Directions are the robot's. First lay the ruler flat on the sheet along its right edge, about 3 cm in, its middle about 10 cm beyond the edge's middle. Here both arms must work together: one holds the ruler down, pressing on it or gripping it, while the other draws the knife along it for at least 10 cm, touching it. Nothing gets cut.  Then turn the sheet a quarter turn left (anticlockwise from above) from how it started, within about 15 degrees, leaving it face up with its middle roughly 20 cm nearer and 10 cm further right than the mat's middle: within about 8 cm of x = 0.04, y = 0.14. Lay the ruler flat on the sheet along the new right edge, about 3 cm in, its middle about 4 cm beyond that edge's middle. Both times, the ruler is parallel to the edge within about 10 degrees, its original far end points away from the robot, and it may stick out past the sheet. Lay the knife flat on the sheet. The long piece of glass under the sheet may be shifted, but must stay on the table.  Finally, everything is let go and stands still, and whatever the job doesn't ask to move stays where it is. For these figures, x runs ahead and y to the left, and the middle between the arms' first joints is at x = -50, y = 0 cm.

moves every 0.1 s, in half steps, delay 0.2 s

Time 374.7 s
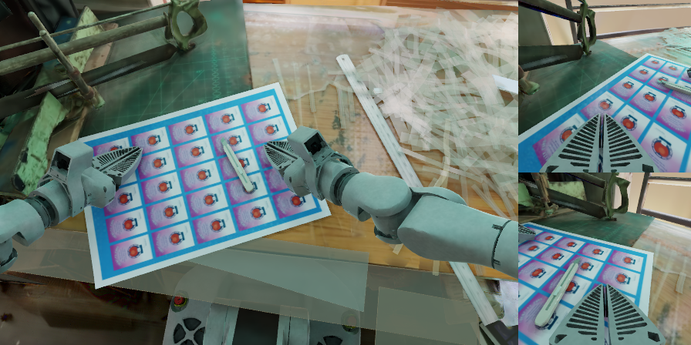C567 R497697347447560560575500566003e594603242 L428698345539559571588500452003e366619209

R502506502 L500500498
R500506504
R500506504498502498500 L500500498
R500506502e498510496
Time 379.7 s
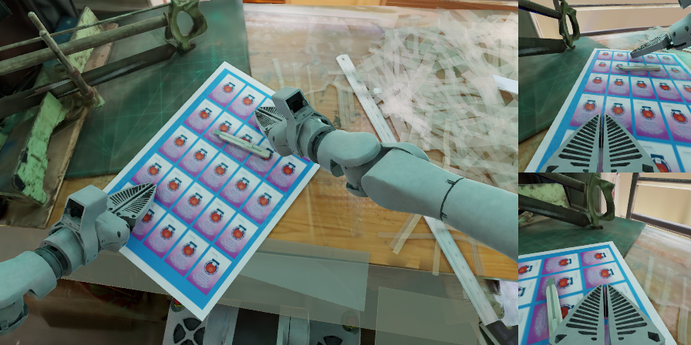C567 R492697369451560563579500561003e580609252 L437698324539559570587500451003e366619193

R492506497498502500500 L498500498
R494506497 L498500498
R494506497 L498500498
R492506497 L496500498
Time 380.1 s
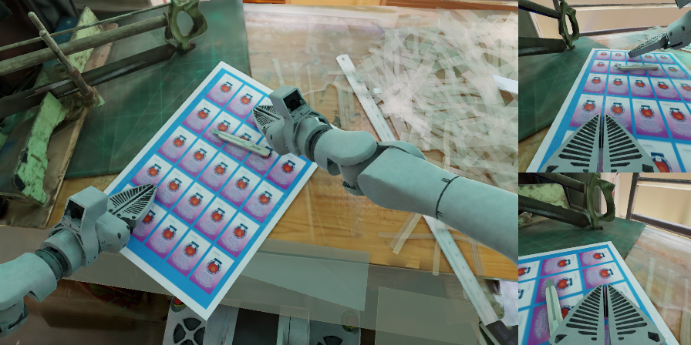C567 R491697369451560564579500561003e579609253 L438698324539559570587500451003e366618192

R492506497 L496500498
R492506497 L498500498
R492506497 L498500498
R492506497 L498500498
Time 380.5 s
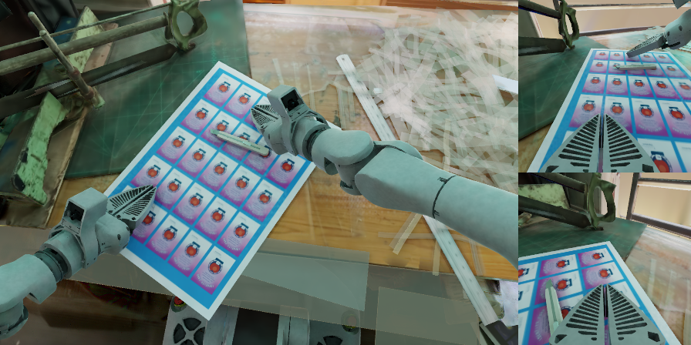C567 R490697370452560564580500561003e578610253 L438698323539559570587500452003e366618192

R494506497 L498500498
R494506497 L498500498
R494506497
R496506496
